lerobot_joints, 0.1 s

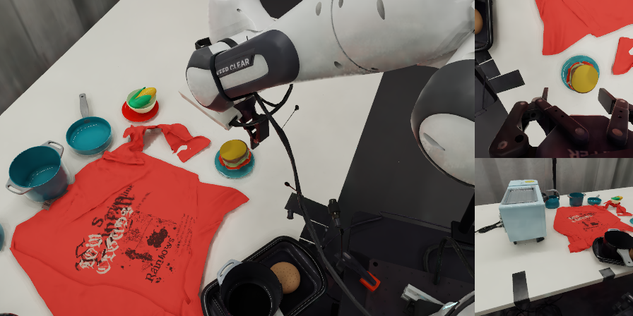R joints -6 21 -28 -117 13 130 79, 480 -305 136, -7 5 -100, 86 -51 -9, 80. Camera 341 237 847, 15 -56 -82, -96 -27 0
{"j1.pos": -6.0, "j2.pos": 20.5, "j3.pos": -27.6, "j4.pos": -117.4, "j5.pos": 13.2, "j6.pos": 130.5, "j7.pos": 79.3, "grip.pos": 91}

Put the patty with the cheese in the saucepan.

{"j1.pos": -9.8, "j2.pos": 32.6, "j3.pos": -25.6, "j4.pos": -104.3, "j5.pos": 16.6, "j6.pos": 125.3, "j7.pos": 77.5, "grip.pos": 91}
